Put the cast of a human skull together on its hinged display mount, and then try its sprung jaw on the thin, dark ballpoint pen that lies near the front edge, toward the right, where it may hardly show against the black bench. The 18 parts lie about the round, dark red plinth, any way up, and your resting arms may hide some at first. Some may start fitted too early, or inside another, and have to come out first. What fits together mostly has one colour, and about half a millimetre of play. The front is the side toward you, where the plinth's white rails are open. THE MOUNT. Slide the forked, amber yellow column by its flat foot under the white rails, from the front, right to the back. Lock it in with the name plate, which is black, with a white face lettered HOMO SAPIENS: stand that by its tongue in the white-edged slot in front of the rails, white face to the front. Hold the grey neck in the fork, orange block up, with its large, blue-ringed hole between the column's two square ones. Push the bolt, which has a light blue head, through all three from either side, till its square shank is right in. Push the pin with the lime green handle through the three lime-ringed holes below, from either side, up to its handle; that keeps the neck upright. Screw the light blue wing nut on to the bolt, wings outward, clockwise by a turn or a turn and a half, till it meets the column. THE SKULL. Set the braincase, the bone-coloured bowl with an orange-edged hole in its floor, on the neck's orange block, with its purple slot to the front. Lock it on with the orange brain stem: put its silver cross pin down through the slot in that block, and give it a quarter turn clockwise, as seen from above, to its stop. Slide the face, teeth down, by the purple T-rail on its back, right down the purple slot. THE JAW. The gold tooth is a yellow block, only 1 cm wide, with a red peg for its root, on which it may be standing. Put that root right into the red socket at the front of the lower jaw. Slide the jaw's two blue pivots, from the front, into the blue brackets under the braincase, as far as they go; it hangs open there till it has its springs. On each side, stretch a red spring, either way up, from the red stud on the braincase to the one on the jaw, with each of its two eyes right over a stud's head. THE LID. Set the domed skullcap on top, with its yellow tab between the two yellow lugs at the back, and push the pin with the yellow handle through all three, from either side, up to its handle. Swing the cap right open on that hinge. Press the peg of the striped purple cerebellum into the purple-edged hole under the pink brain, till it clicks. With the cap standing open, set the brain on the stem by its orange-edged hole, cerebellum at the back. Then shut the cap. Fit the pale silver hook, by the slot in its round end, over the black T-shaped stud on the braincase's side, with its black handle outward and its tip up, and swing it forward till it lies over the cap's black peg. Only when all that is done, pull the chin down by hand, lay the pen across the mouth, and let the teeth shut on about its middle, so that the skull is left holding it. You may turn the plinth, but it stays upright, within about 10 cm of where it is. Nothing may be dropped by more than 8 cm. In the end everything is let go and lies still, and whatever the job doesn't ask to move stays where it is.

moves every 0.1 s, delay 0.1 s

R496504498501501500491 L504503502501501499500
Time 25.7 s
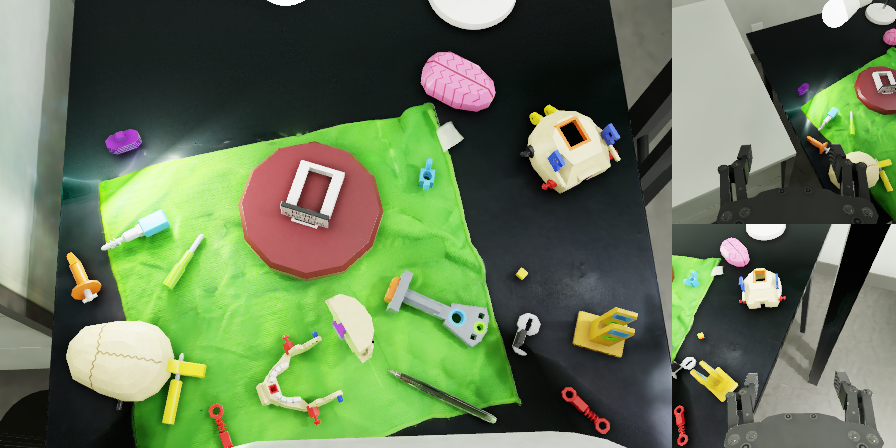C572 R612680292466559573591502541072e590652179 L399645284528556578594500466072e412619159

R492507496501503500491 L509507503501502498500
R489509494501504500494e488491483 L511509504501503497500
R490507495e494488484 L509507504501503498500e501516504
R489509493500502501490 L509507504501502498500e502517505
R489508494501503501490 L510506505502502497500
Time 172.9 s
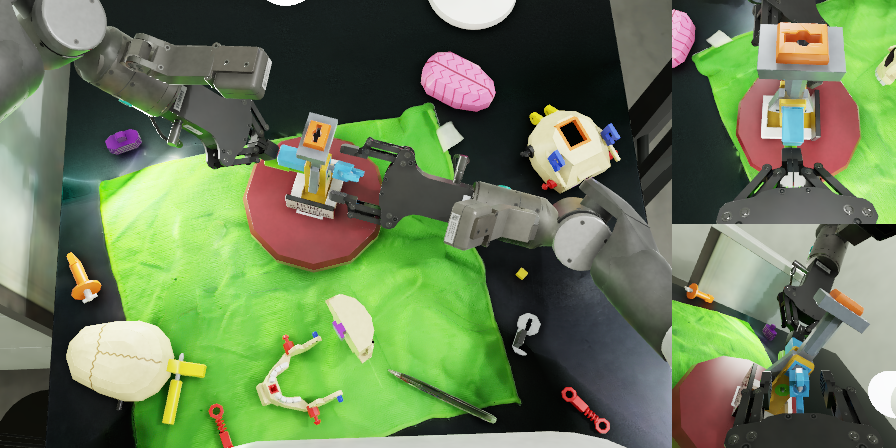C572 R502699326403497525522444580046e598658252 L485701330569571485477501403000e412614277

R500499500500501500489e498503496 L502499499
L502499499
L502499499
L502499499
L502499499
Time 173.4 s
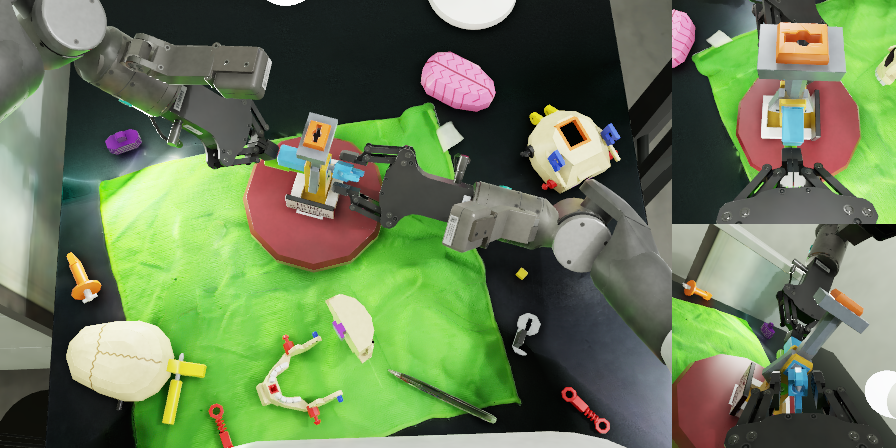C572 R502699326403498526523442579030e598659251 L485701330569571485477501403000e412614277

R501499500500500501471 L502499499
R501500500500500501471 L502499499
R500501500500500500482 L502499499
R500501501500500499485 L502499499
R500501500499500499485 L502499499
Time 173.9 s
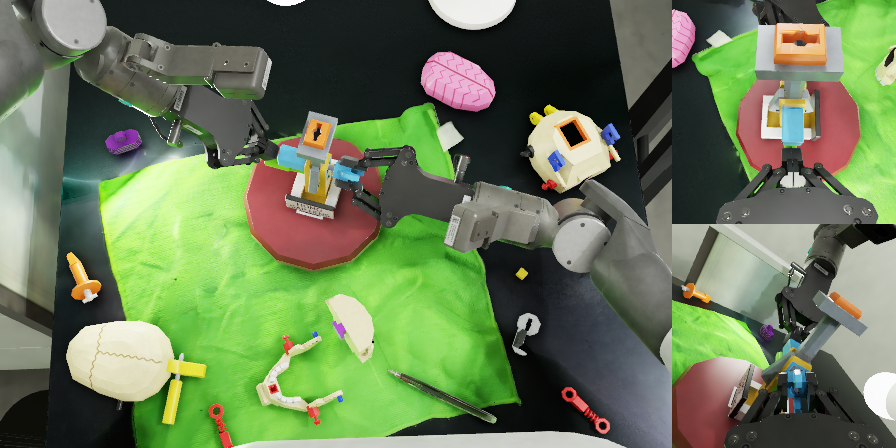C572 R502698326403497526523442578017e598659251 L485701330569571485477501403000e412614277

R500501500500500500485 L502499499
R500501500492500502490 L502499499
R500501500484500504490 L502499499
R500501500481499504490 L502499499
R500501500481499503490 L502499499
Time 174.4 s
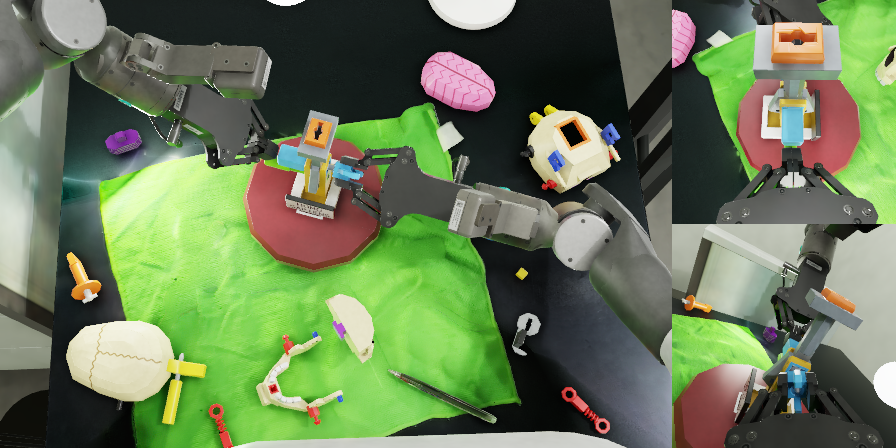C572 R502698326404496526525456586017e598659251 L485701330569571485477501403000e412614277

R500501500481499503490 L502499499
R500501500481499504490 L502499499
R500501500481499504490e497504496 L502500499
R499501500482500504490e497504495 L502500499
R499501500481500505490 L502499499
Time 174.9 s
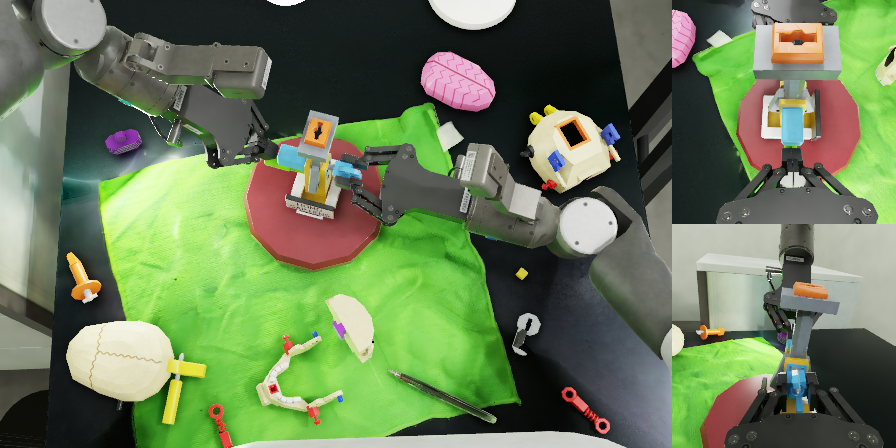C572 R502698327403497526526490596018e598658251 L485701330569571485478501403000e412614277

R500501499481499505490 L502499499
R499501499481499504490 L502499499
R499501499481500504490 L502499499
R500501499481500504490 L502500499
R500501499481499504490 L502500499
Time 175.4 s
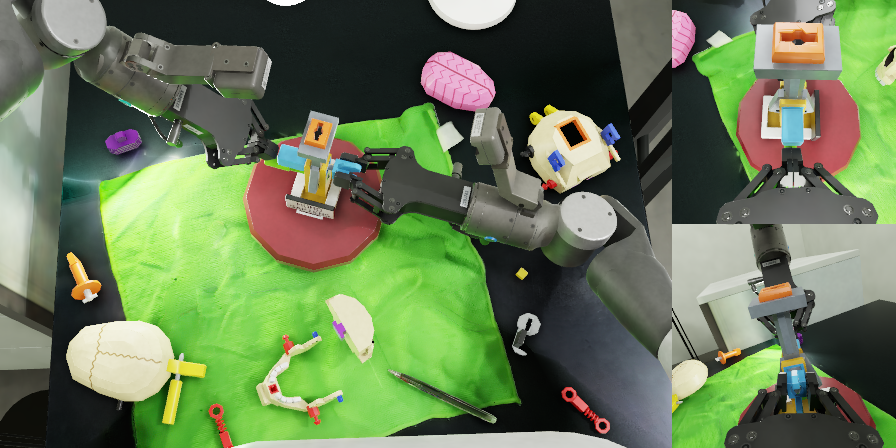C572 R501698327404497527525526593018e598659250 L485701330569571485477501403000e412614277

R499501498481499504490 L502499499
R499501498481499504490e497504495 L502500499
R499500498481499505490e497504494 L502500499
R499500498481500505490 L502500499
R499501498481499504490 L502500499
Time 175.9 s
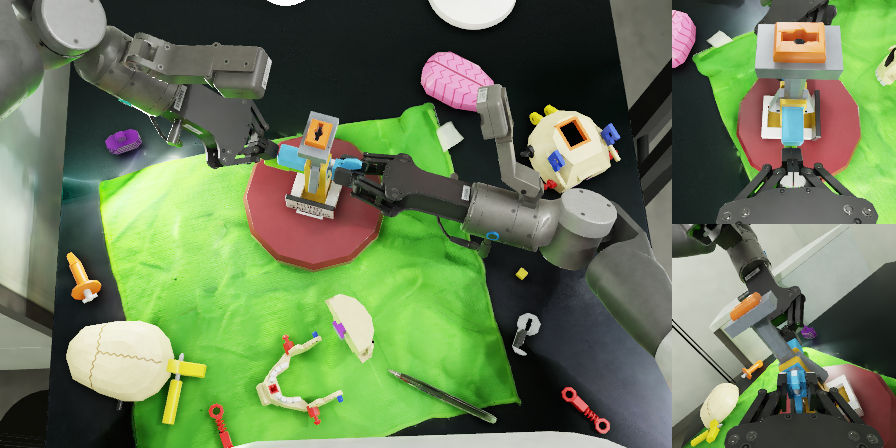C572 R501698327404498527520558579018e597660249 L485701330569571485477501403000e412614277

R499500498481499504490 L502499499
R499500498490499503490 L502500499
R499500498 L502500499
R499500498 L502500499
R499500498 L502499499
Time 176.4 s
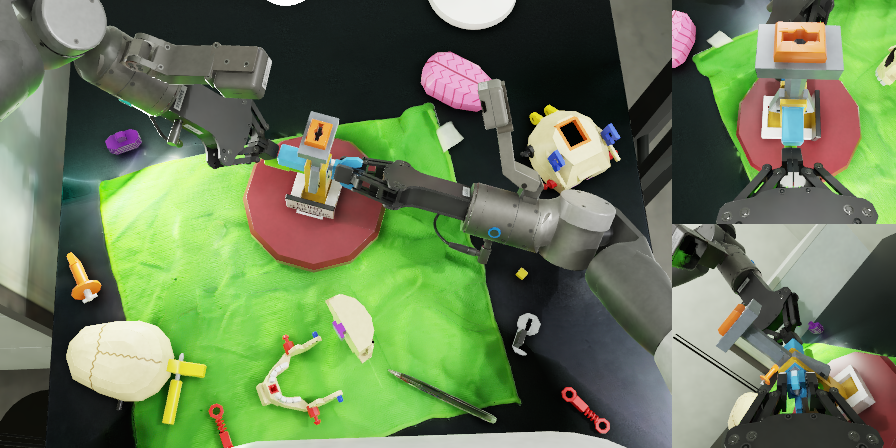C572 R501698327404497527516573566018e597660249 L486701330569571485477501403000e412614277

R499500498 L502499499
R499500498 L502500499
R499500498 L502500499
R499500498 L502499499
R499501498 L502499499
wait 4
R499500499491500501490
R499500499483500503490
R499500498482499504490
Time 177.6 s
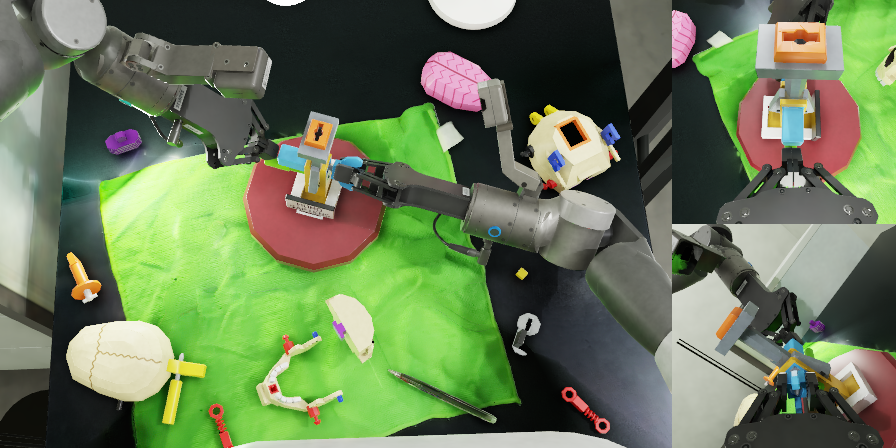C572 R501698327404498527515579560018e597660248 L486701330569571485477501403000e412614277

R499500499482499505490
R499501499481499505490
R499501499481500504490
R499501499481500504490
R499500499481499504490
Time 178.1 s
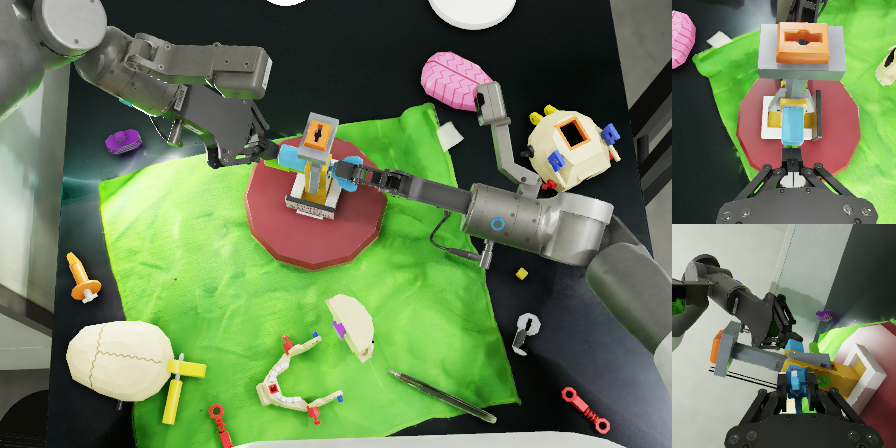C572 R501698327404498527506595530018e596661248 L486701330569571485477501403000e412614277

R499500499481499505490
R499500499480500505490e492507493
R499500499480500505490e492507492
R499499499481500505490
R499499499481499505490
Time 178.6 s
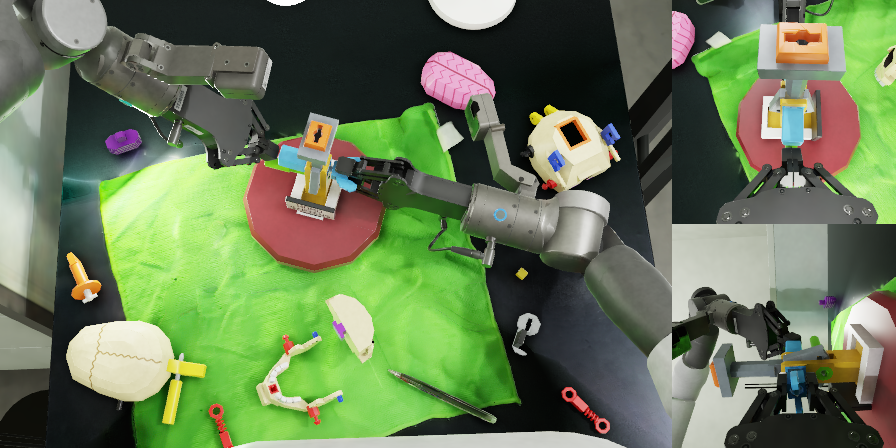C572 R501699327404498527497600495018e594663246 L486701330569571484477501403000e412614277

R499499499481499505490
R498499499481499505490
R498499499482499505490
R499499499490499503490
R499498499e503498502
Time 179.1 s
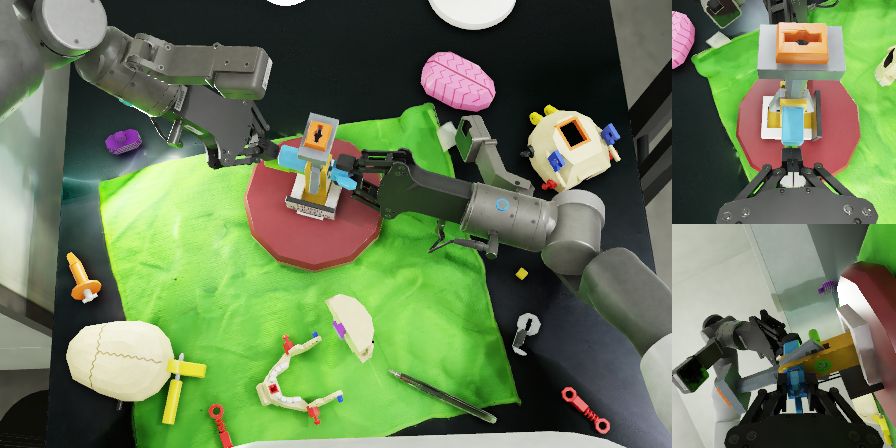C572 R501699327404498526488593464018e592664245 L486701330569571484477501403000e412614277

R499498499499500500523e504498502
R499499499500499500523
R499498500500499500520
R502499504500501500505
R502498504
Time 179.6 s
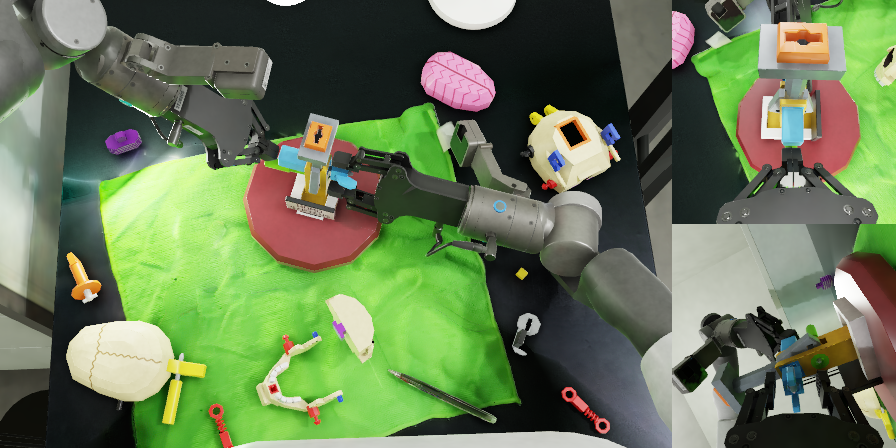C572 R500699326403498525488592462039e592664245 L486701330569571484477501403000e412614277

R501499502
hold
hold
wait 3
R506500499500500500523
R512501498500500499523
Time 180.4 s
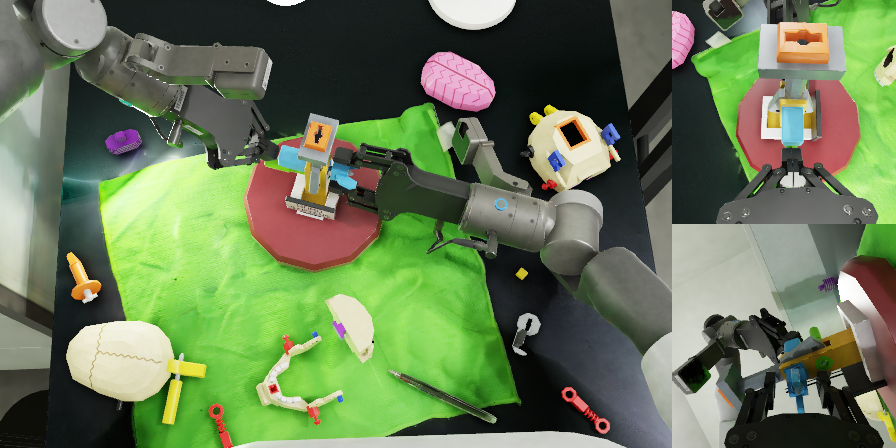C572 R501699327403498526488592463039e592664245 L486701330569571484477501403000e412614277

R515501496500500500515
R511501495
R509501495505499496500e515491502
R509500495511498492500e520488503
R504499495515496489500
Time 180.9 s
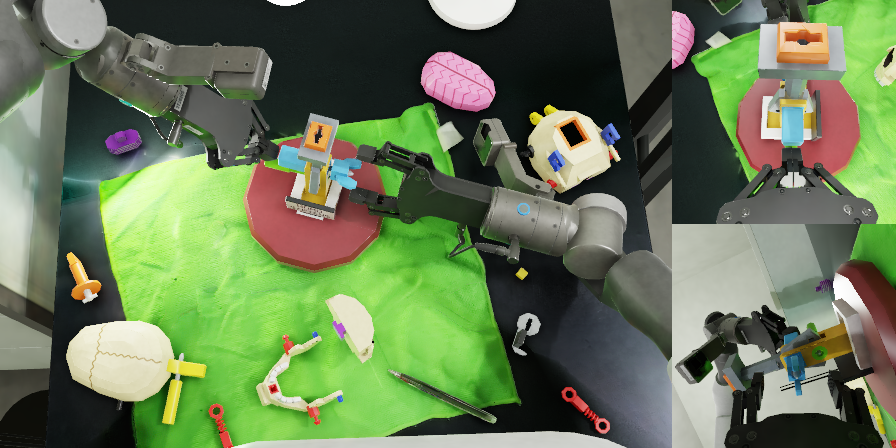C572 R507699326403501526492594468061e598661244 L486701330569571484477501403000e412614277

R499498496515496489500
R497497498516497490500
R498498498516497490500
R498498497516497491500
R499497498516497491500
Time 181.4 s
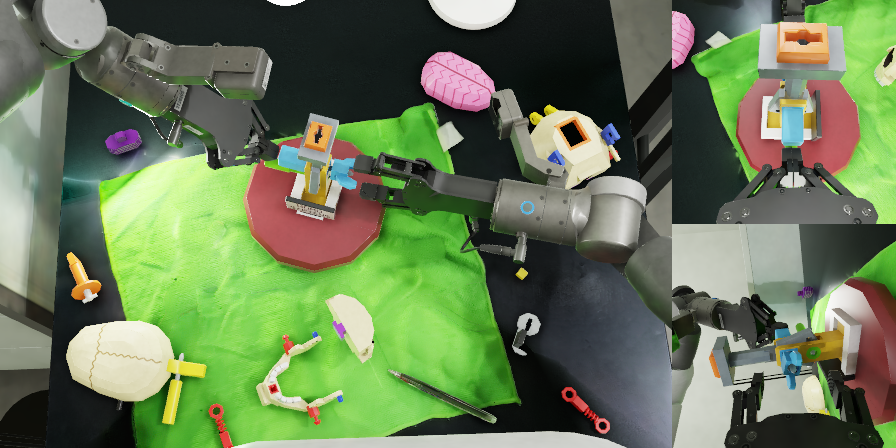C572 R508699325404514523514599495061e604657245 L486701330569571484477501403000e412614277

R499498497516498491500
R499498497517498492500
R499499495517497492500
R499501496517497491500
R499500496517498492500
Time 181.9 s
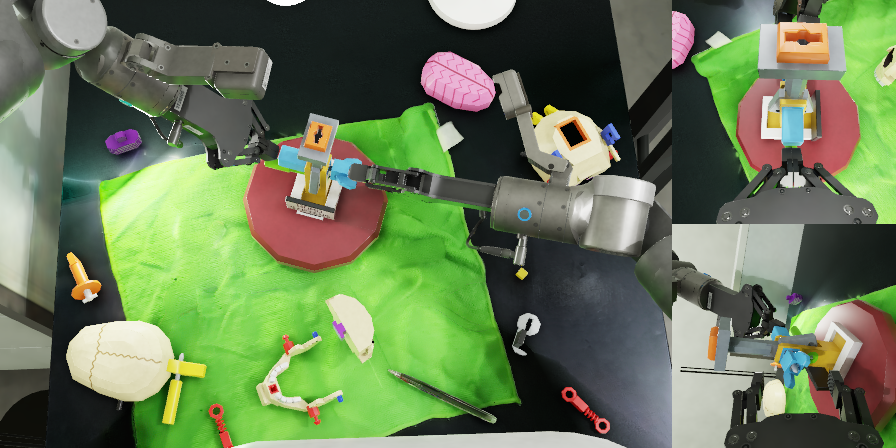C572 R508698325406524526530592526061e608655244 L486701330569571484477501403000e412614277

R498500496516498492500
R498501495516497492500
R499501496517497492500
R499501496517498492500
R499501496516498492500
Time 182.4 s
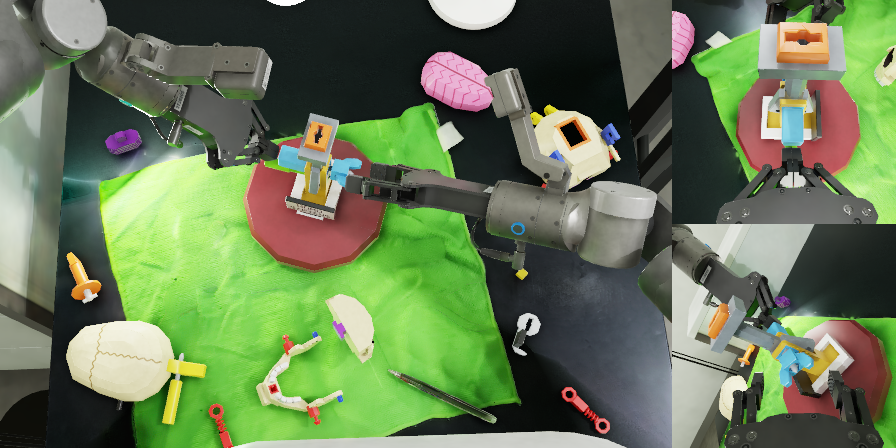C572 R508698325410530531543573553061e611652242 L486701330569571484477501403000e412614277

R498501495516497492500
R499501497517497492500e502501494
R499502496516497492500e501501493
R499501497516498493500
R499500497517498493500
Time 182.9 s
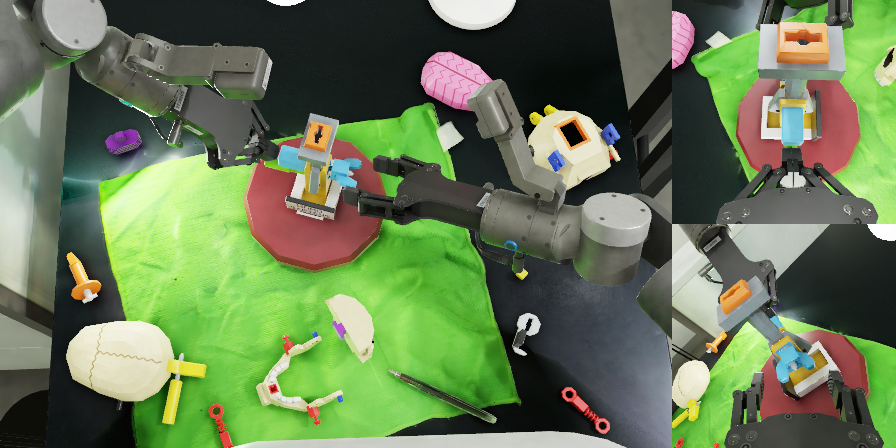C572 R508698324414534538550546574061e613651240 L486701330569571484477501403000e412614277

R499502496516497492500
R499502496516497492500
R499501497517497492500
R499501497517497492500
R499502496516497492500
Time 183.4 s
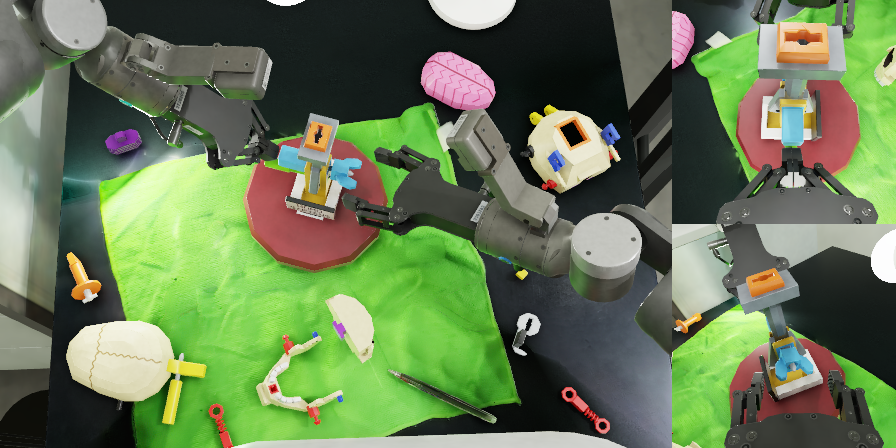C572 R508698324417534545551512585061e615650239 L486701330569571484477501403000e412614277

R499502496516498493500
R499502496517498493500e499503494
R499503496517497493500
R498502497517497493500
R498502497517497493500
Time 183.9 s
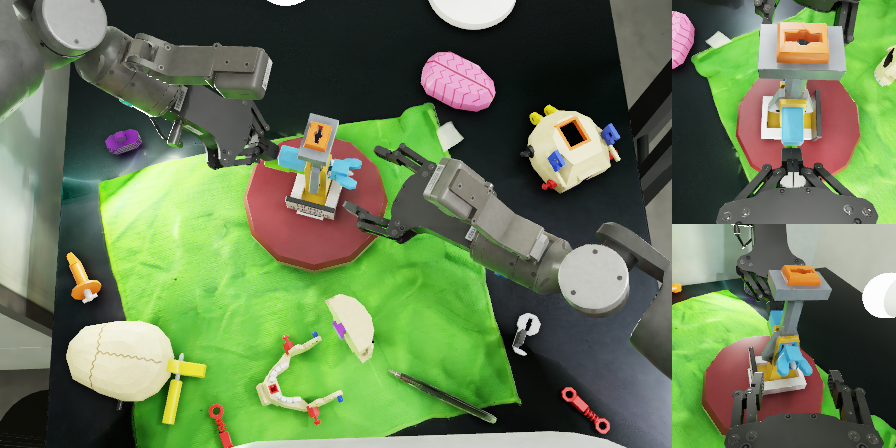C572 R508698324420530552547477585061e615650238 L486701330569571484477501403000e412614277

R499503496516497494500
R500503497516498494500
R500504497517498493500
R499504497517497493500
R499503497517497493500
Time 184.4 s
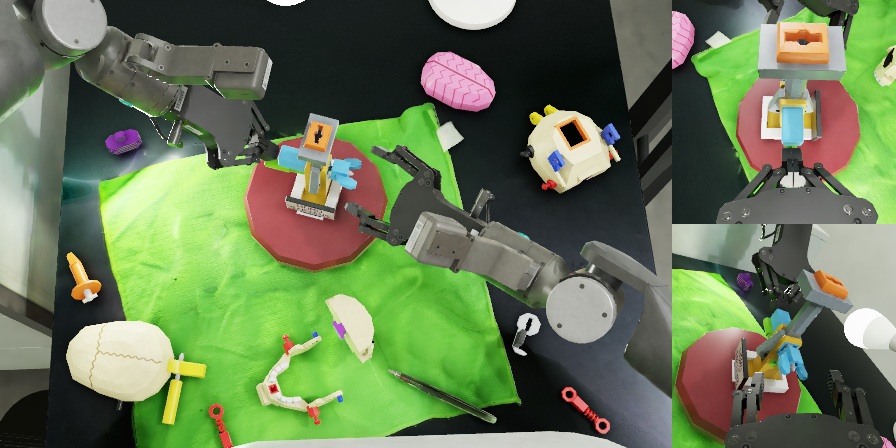C572 R508698324421524557539448576061e615650237 L486701330569571484477501403000e412614277

R499503497517497494500e496505495
R499502497516497494500e495506495
R497504500509497496460
R494502503503497498460
R493501504501497499460
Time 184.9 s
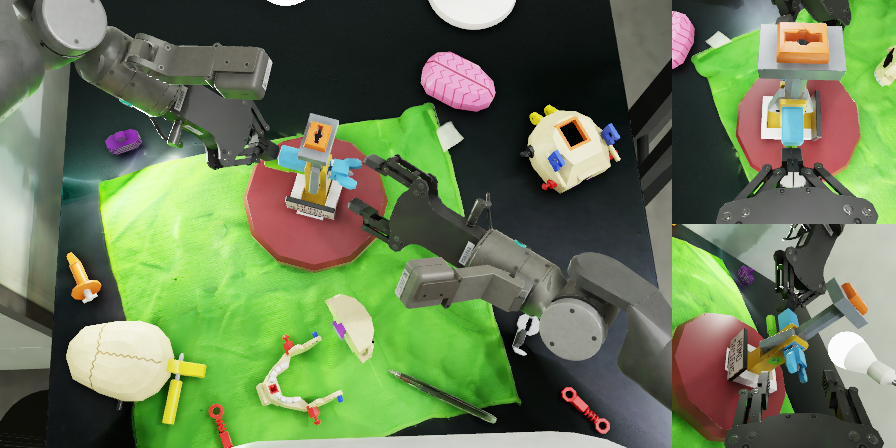C572 R508699323420517558528425560051e614652236 L486701330569571484477501403000e412614277

R493501502501497499469
R494502502501497499481
R495500504501498499494
R494500503501498499495
R493500503501498500495 L502499500
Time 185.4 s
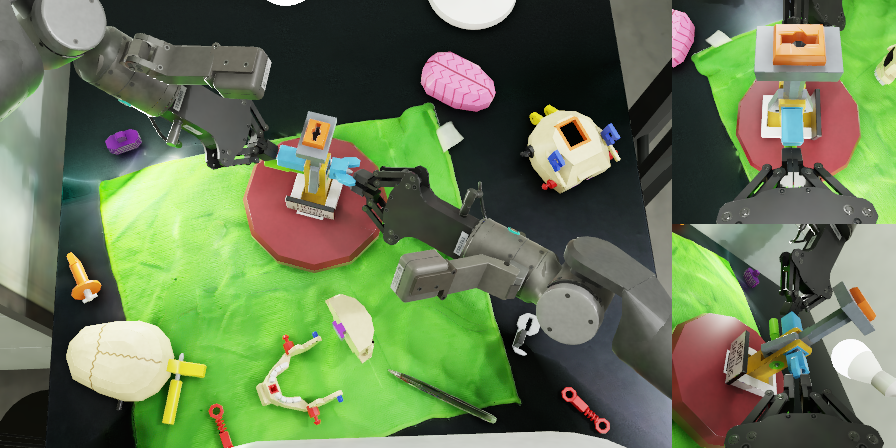C572 R506699325418518554523424560006e612652239 L485701330569571484477501403000e412614277

R493500503501498500495 L503499499
R492500503 L503499499
R492500503501498499495 L503499499
R491500503 L503499499
R490500503501498499496 L503499499
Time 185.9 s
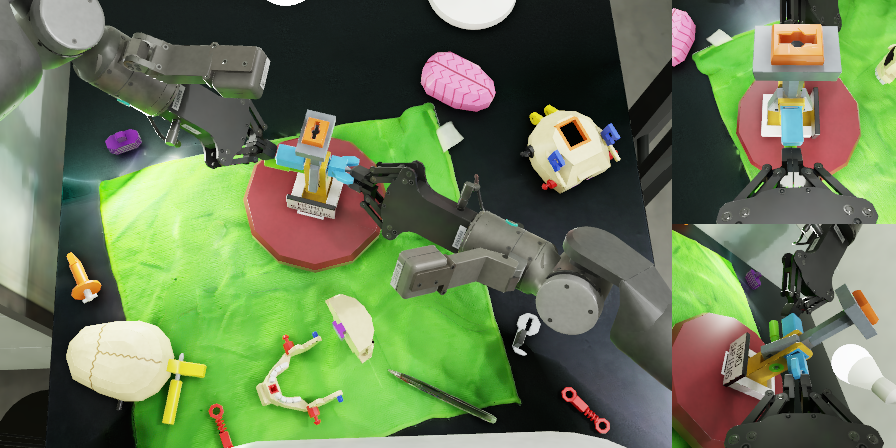C572 R505699326416518552521423560006e612653241 L485701330569571485478501403000e412614277

R490500503 L504499499
R489500503500498500496 L504500499
R489501503 L504500498
R490501502492498502496 L505499498
R489500500485498504496 L505499498
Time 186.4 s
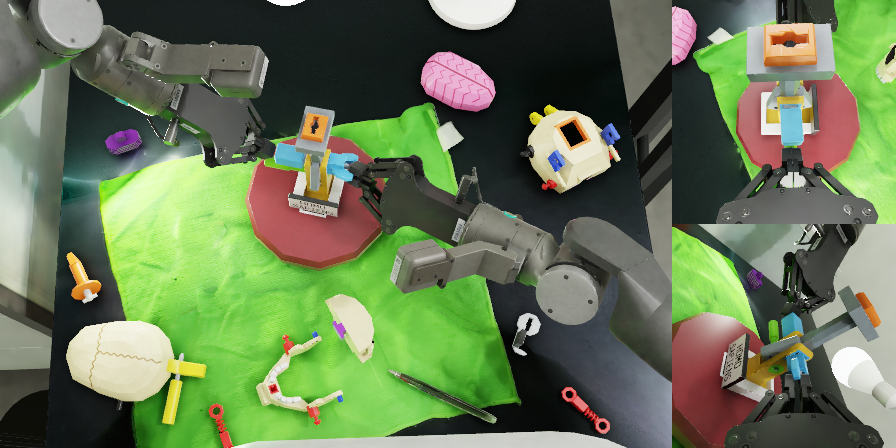C572 R505699327416518550518422559005e611653242 L485701330569571485478501403000e412614277

R500500500500500500496 L503500499
R500500500500500500496 L503500499
R503503497494500503496 L503500499
R502502498497499501496 L502500499
R501502499
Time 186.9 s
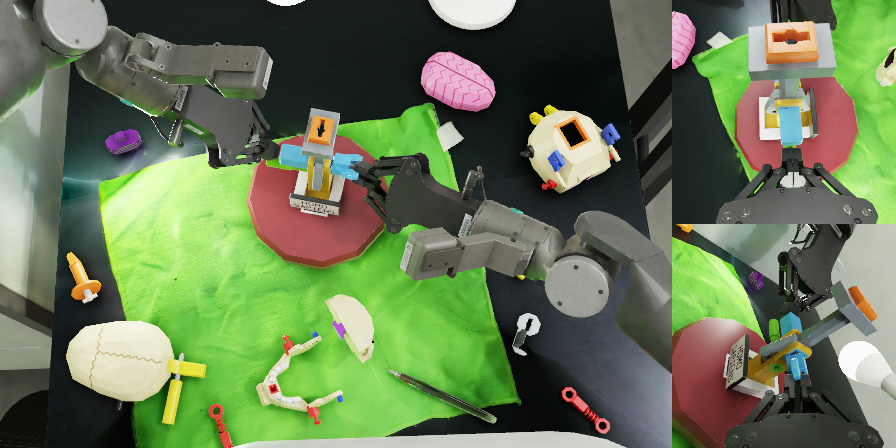C572 R506700327415520548521428566005e612652242 L486701330569571484477501403000e412614277

hold
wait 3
R500502499500500499530
R500501499500500499530
R500500500500501500524
R499499500500500501507
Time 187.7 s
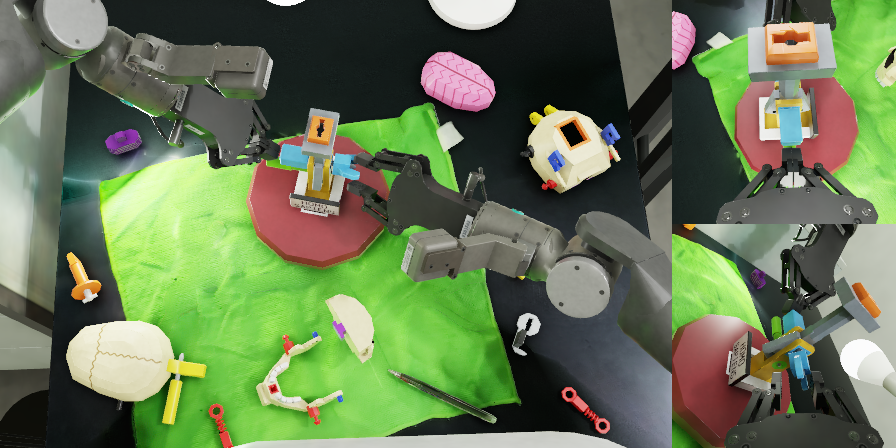C572 R506700327415521548520428566030e612652242 L486701330569571484477501403000e412614277

hold
hold
hold
R499499500505495502500
R499499501511490504500 L502500499
R501502503513489504500 L502500499
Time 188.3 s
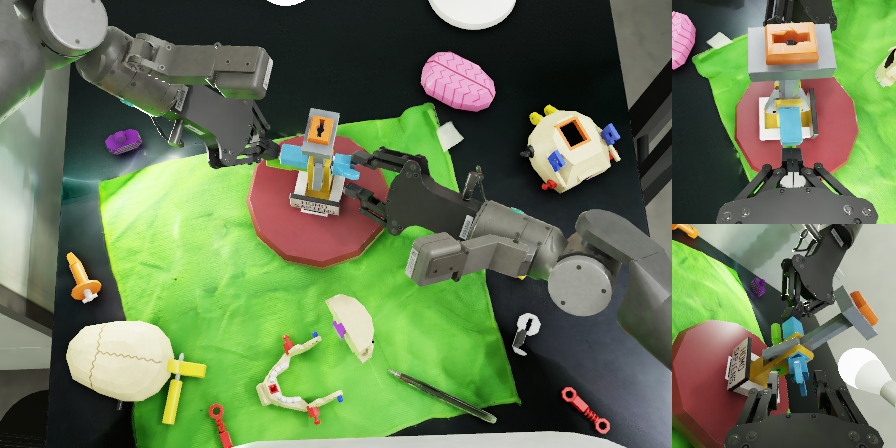C572 R505699326412515545519425563034e610653244 L486701330569571485477501403000e412614277

R502503503512489504500 L502500499
R502502504512488504500
R502502505512488504500
R499502505508493502500
R497503505503498501500
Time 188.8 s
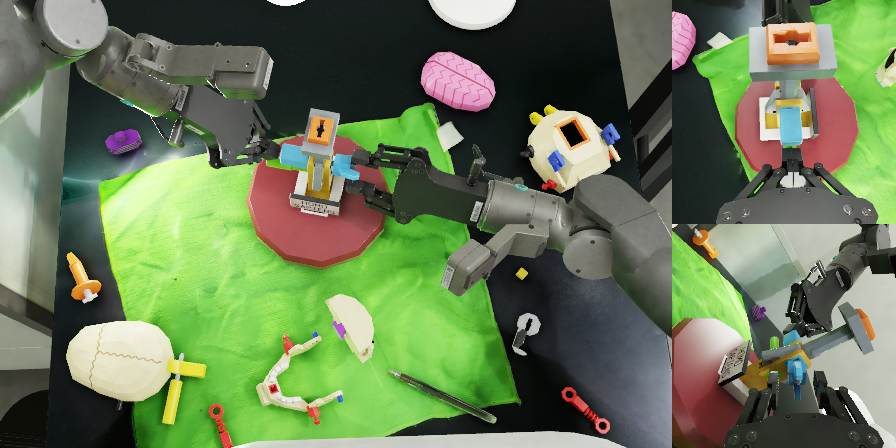C572 R505699327404501527513413548034e602655252 L486701330569571485477501403000e412614277

R496501501502498501500
R497501501
R498500501501499500500
R497500500
R496500500
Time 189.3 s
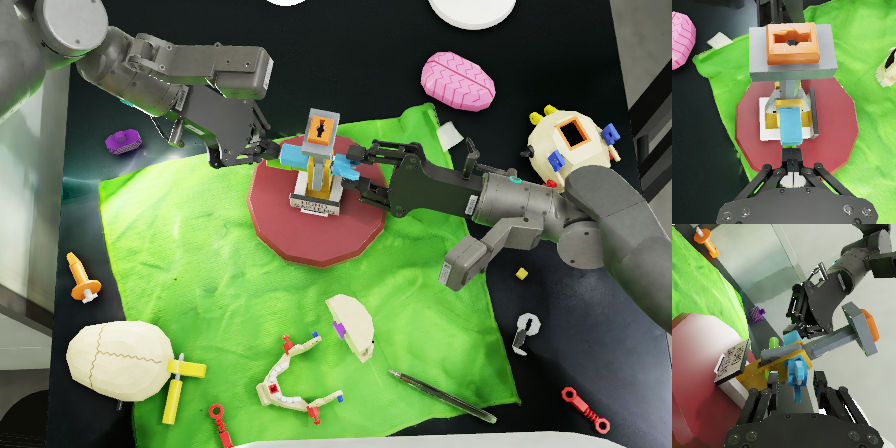C572 R504699328403499524512412545034e599656254 L486701330569571485477501403000e412614277

R496501500
R497501501e500496507
R497501501e500495507 Le502495502
R498501500 Le502495502
R499502500500500500493
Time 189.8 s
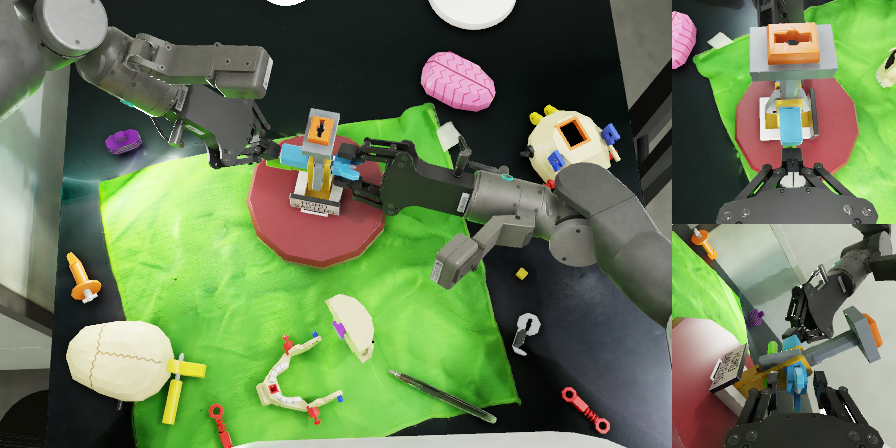C572 R502699328403499524512412545034e599655256 L486701330569571485478501403000e412613278

R500501500500500500493 L502499499
R500500500500500500494 L502499499
hold
hold
hold
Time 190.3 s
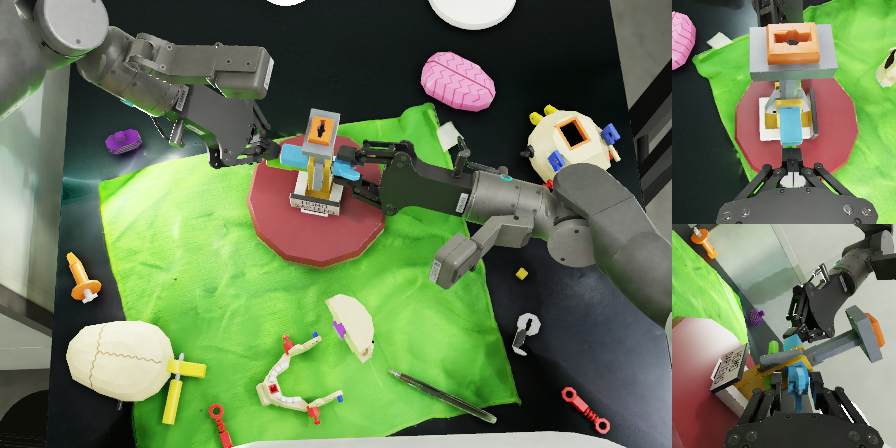C572 R501699328403499524513412545027e598655256 L486701330569571485477501403000e412613278

hold
R500500500500500500474
R500500500500500500474
R500501499500499499484
R501501499500499499484
R501501499500500500484
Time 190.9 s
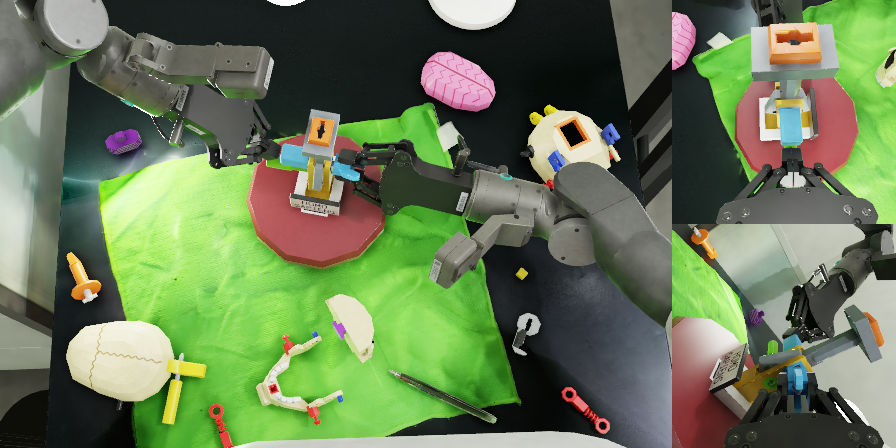C572 R502699329403499524512412545017e598655256 L486701330569571485477501403000e412613278

R500501500492500502490
R500501500484500503490
R499501500481499503490
R499501500481499504490
R500501500482499504490
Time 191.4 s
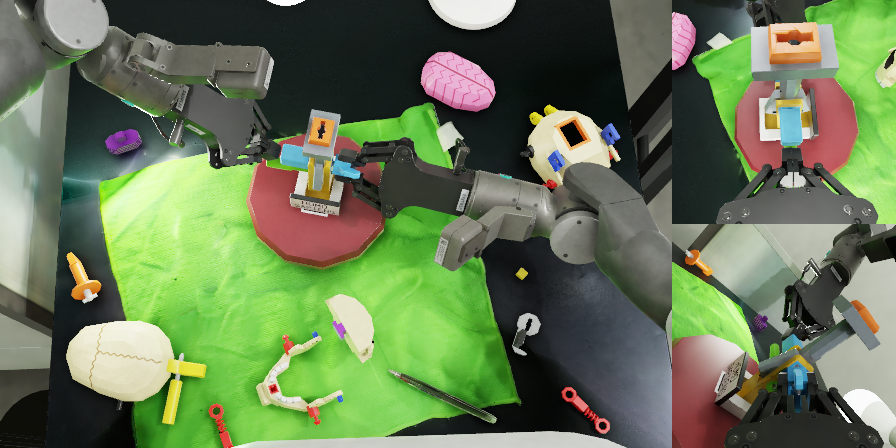C572 R501699328403499524517425564017e599655257 L486701330569571485477501403000e412613278

R500501500482499503490
R499501500482500503490
R499501500482500503490
R499501500481499503490
R499501500481499504490
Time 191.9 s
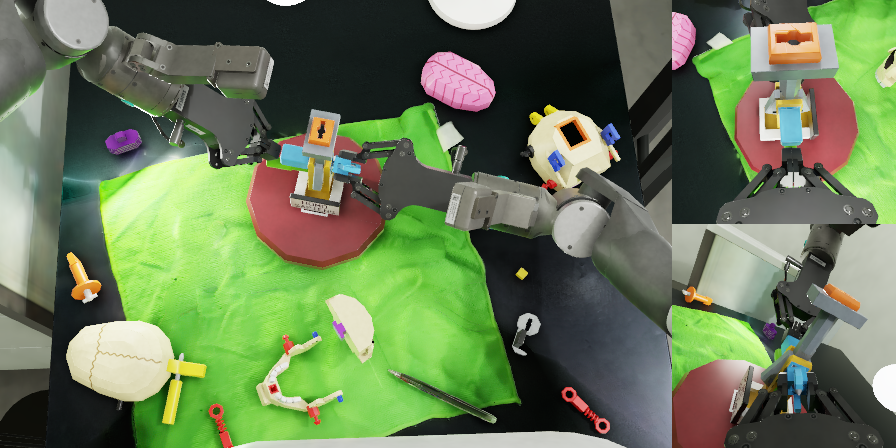C572 R501699328403498524522453585017e599653259 L486701330569571485477501403000e412613278

R499501500481499504490e498503497
R499501500481500504490e499504495
R499501500481500504490
R499501500481500504490
R499500500481500504490
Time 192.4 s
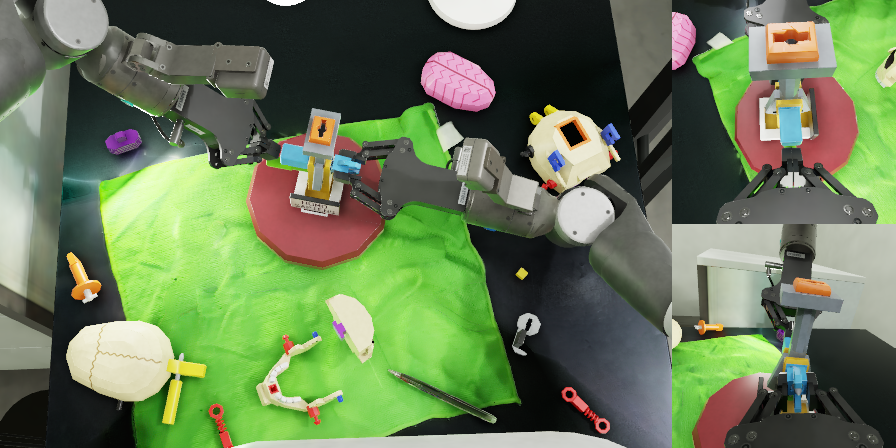C572 R501699328403498523523487596017e599654259 L486701330569571485477501403000e412613278

R499501500481500504490
R500501500481500504490
R500500500481500504490 Le503495503
R499500500481500504490 Le503495503
R500500500481499504490
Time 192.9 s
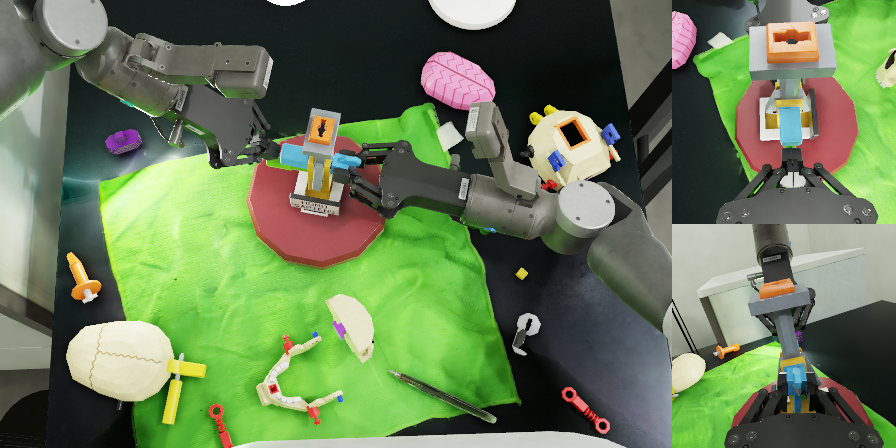C572 R501699328403498523522522595017e598654258 L486701330569571485478501402000e413612278

R500500500480499504490e497505494
R500501501481500504490e497506493
R499500501481501504490
R499500501481500504490
R500500500481500504490
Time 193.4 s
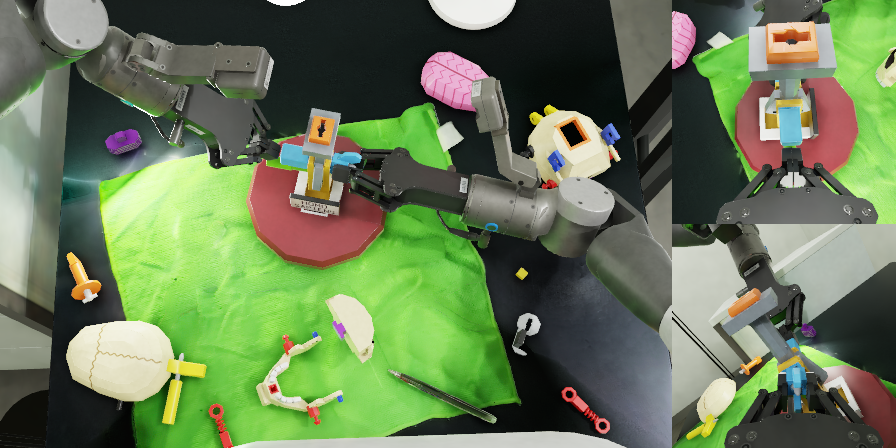C572 R501699328403498523518556581017e598656256 L486701330569571485478501403000e413611279

R500500501481500504490
R500500501481500504490
R500500501481500504490
R500500501481500504490
R499500501480500504490
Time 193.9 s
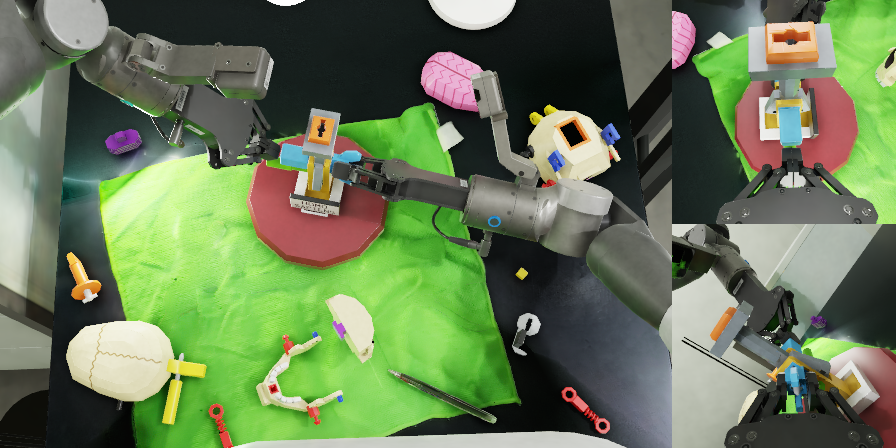C572 R501699328403498523512581557018e598656256 L486701330569571485478501403000e413611279

R499500501480501504490e496506494
R500500502481501504490e496506493
R500500502489501503490
R500500502497501501490
hold
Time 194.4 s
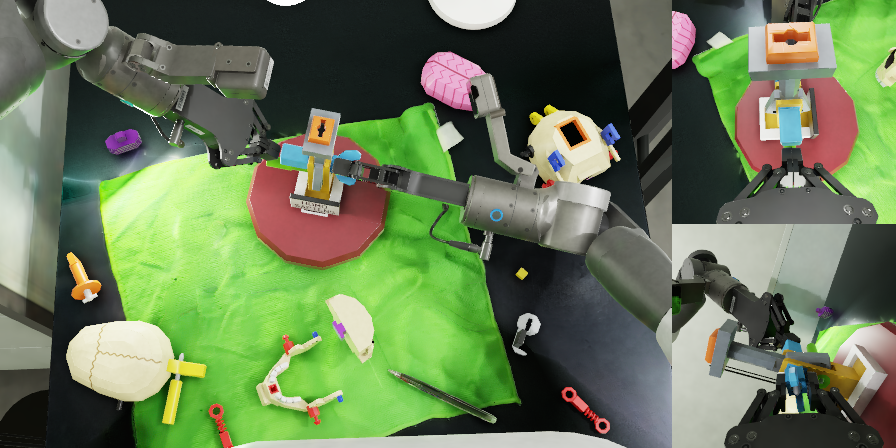C572 R501699328403498523506594533019e597657254 L486701330569571485478501403000e413611279

hold
R500500502500500500518
R500500502500500500518
R499500501500500500515
hold
hold
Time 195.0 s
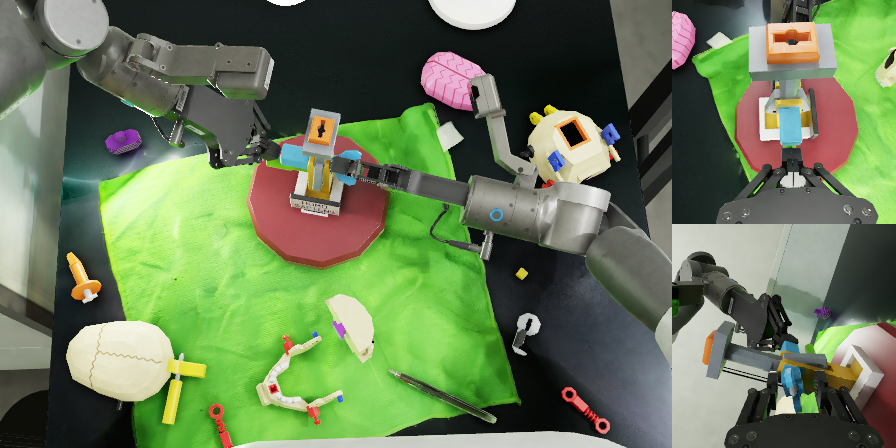C572 R501700329403499523506594533035e597658254 L486701330569571485477501403000e413611279

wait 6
R501499500507501500496
R501498500514502499500
R501500498516502499492
R501501497516501499494
R501503498509501499470
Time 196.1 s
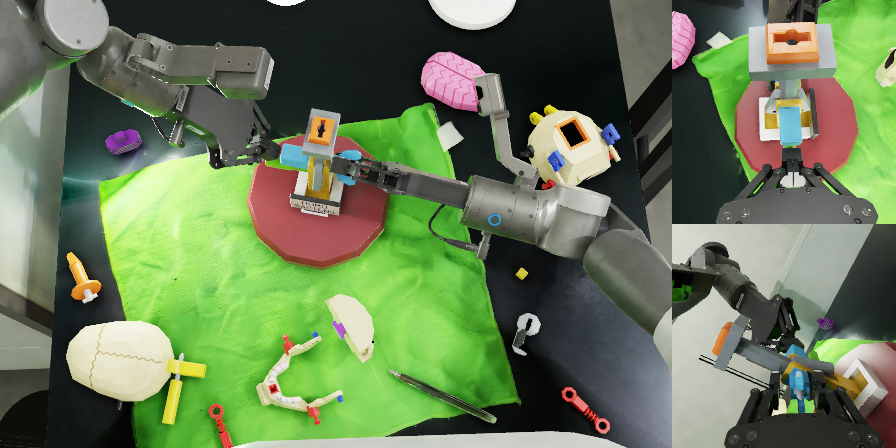C572 R501698329403495525508586551029e596658254 L486701330569571485477501403000e413611279

R501503499502500499473
R501501498500500500484
R501501498500500500485
R501501498500500500485
R500501498492499502490
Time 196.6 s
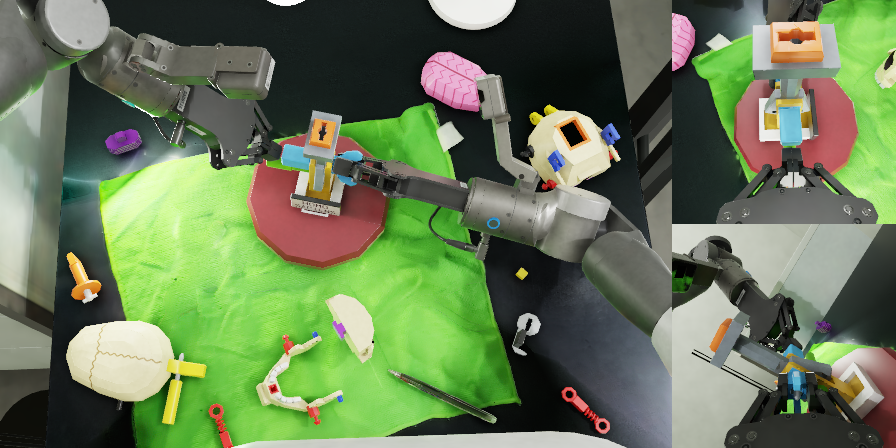C572 R501698329403494525509583555016e596658254 L486701330569571484477501403000e413611279

R500501499484499503490
R500501499481500503490
R500501499481500503490
R500500499484500503490
R499500499487500502490
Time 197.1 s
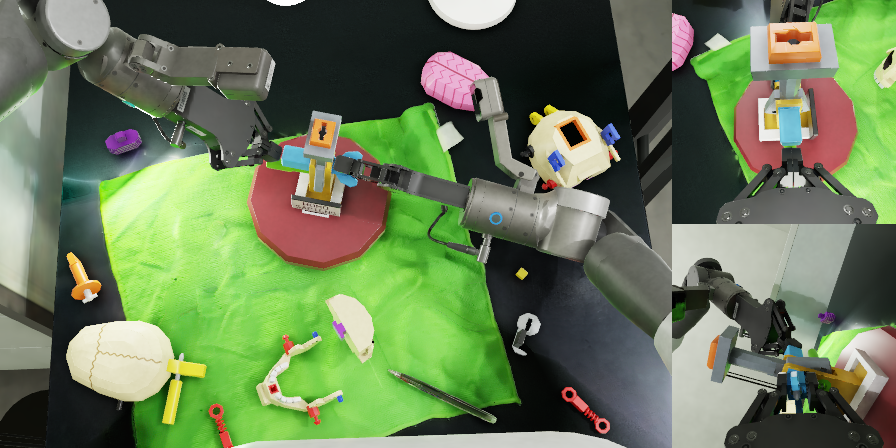C572 R501699329404496526504595530018e597658253 L486701330569571484477500403000e413611279

R500500499493499501490
Re497504496
Re497504495
L500499502
R499500499499500501514 L500499502
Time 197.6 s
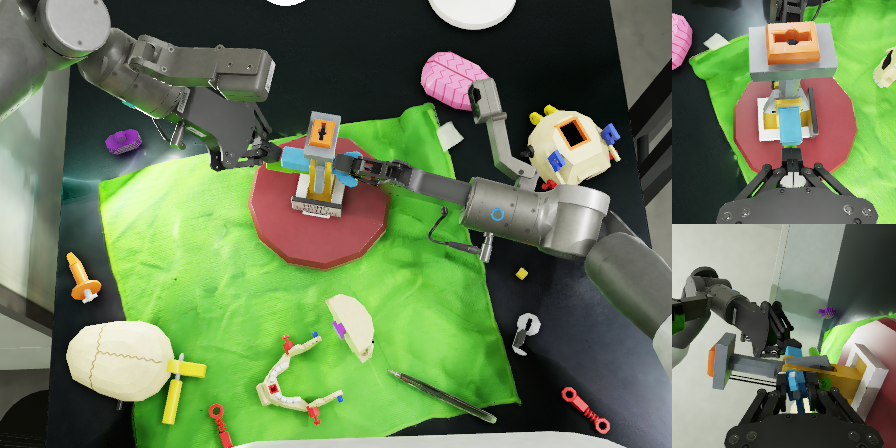C572 R501699329403497525503597522019e596659252 L486701329569571484477500403000e413611279

R499500499499500501514
R499500499500500500512
R499502500
hold
hold
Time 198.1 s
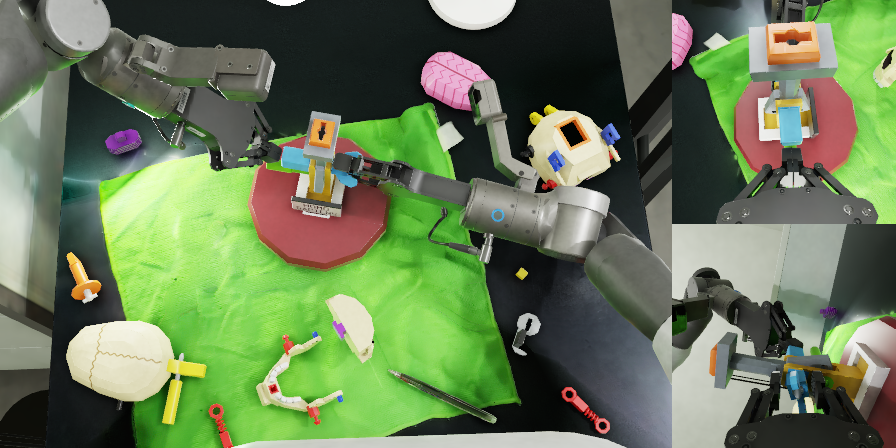C572 R501698328403496526502598522030e596659251 L486701329569571484477500403000e413611279

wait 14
R505501498500502500500
R511501496500504500500
R515502496500504500500
R516501498502504498500
R516500499504503498500
